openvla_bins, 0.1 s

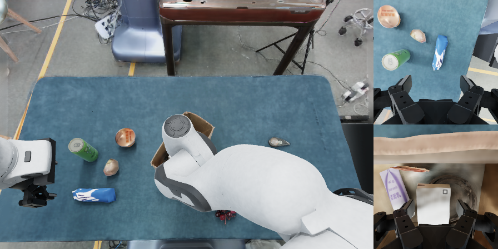R -27 130 846, -1 39 92, -50 80 -34, 68. L -352 142 558, -2 39 92, 20 90 -38, 77. Camera 875, 1 -39 -92

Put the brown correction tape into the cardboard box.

128 121 114 128 128 128 204 128 128 128 128 128 128 231
